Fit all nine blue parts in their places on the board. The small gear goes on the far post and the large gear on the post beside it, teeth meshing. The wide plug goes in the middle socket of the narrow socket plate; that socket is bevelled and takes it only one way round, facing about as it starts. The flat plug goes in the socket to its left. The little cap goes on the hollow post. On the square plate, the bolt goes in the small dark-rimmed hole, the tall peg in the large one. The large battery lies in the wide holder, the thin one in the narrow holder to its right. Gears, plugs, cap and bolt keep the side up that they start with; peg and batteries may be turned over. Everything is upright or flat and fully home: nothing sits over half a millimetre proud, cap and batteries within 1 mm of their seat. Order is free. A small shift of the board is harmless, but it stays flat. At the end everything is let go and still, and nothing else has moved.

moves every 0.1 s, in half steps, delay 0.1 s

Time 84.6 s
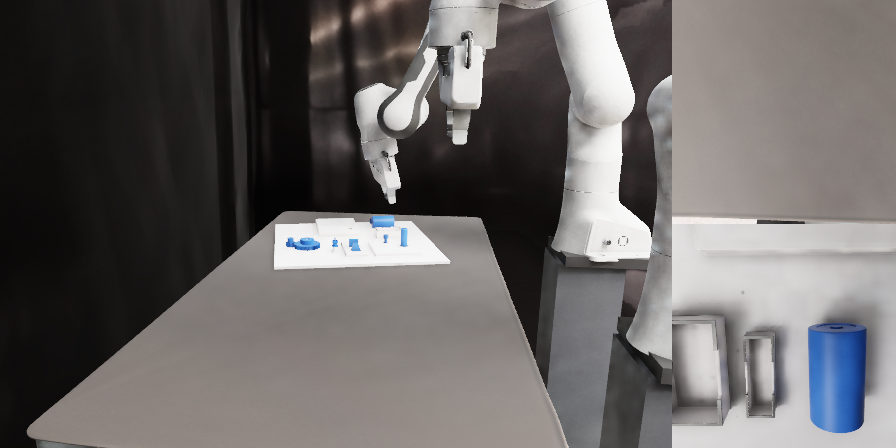C513 R531572611521598502490500600041e596439575 L539519446499600502511498599079e653433431

R497500528
R497500522
R497500512
R497502510
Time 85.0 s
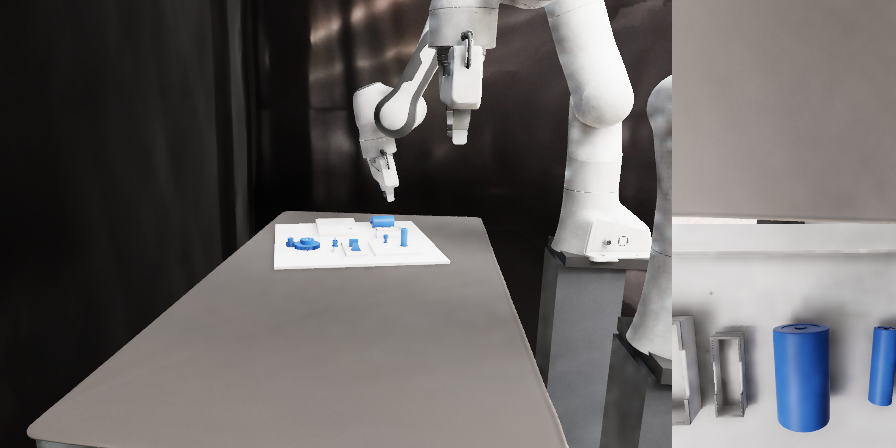C513 R530572616521598502490500600041e595440576 L539519446499600502511498599079e653433431

R498502514
R498502514
R497500512
R497500510
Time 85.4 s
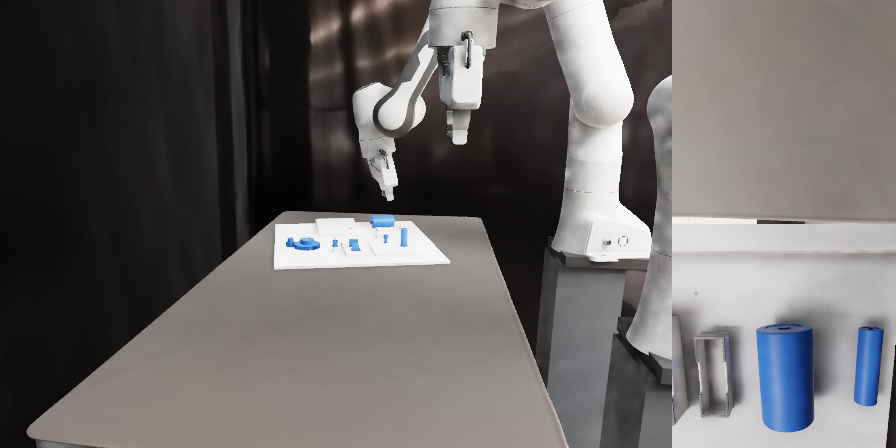C513 R530572618521598502490500600041e595440577 L539519446499600502511498599079e653433431

R498500507
hold
hold
hold
